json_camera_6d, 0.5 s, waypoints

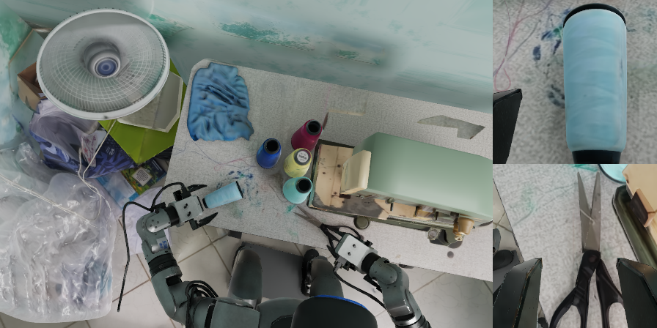R 219 191 929, -55 -30 78, 55 -83 7, 36. L -98 96 978, 76 -28 59, 37 93 -5, 72. Camera 1052, 0 -16 -99
{"right": {"position": [0.219, 0.191, 0.929], "rotation": [-0.629, -0.469, -0.619, 0.552, -0.831, 0.069], "gripper": 0.036}, "left": {"position": [-0.098, 0.096, 0.978], "rotation": [0.538, -0.255, -0.803, 0.373, 0.927, -0.045], "gripper": 0.072}}

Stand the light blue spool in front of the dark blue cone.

{"right": {"position": [0.221, 0.192, 0.929], "rotation": [-0.630, -0.476, -0.613, 0.555, -0.828, 0.073], "gripper": 0.036}, "left": {"position": [-0.076, 0.093, 1.028], "rotation": [0.537, -0.250, -0.805, 0.373, 0.927, -0.039], "gripper": 0.072}}
